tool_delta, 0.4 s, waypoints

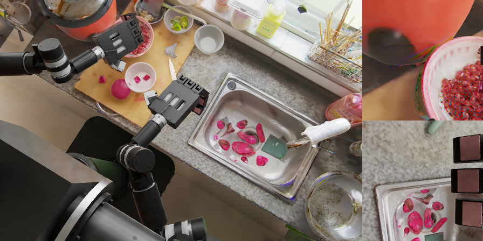R -12 1198 268, -21 64 74, 96 27 3, 41, tips -25 92 160, -32 132 160, -37 155 138, -34 173 111. L -247 1273 515, 41 91 -11, -10 -8 -99, 83, tips -27 -95 161, -5 -182 189, -12 -205 164, -7 -224 134. Base. Camera 1538, 0 99 17, 100 0 0

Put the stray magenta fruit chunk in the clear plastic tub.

R500500500500500500499t499500500m500500500r500499499 L516500476501504500460t504497497i474541469m475544469r473543473 B500500500
